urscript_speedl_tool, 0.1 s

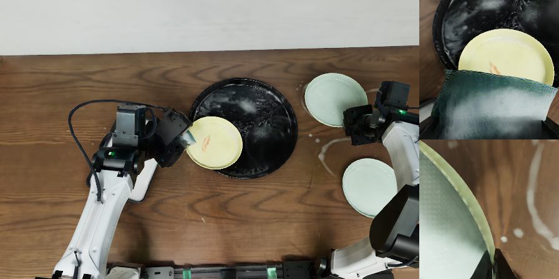R 404 794 345, -4 92 38, 19 38 -91, 4. L -77 718 276, 51 72 46, 65 2 -76, 58. Camera 909, 1 94 35, 100 -1 0

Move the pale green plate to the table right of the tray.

speedl(in_tool([0.187, 0.022, 0.072, -0.01, 0.08, 0.29]), a=5) # right
rq_move(255) # right
speedl(in_tool([0.000, 0.000, 0.000, 0.00, 0.00, 0.00]), a=5) # left
rq_move(206) # left
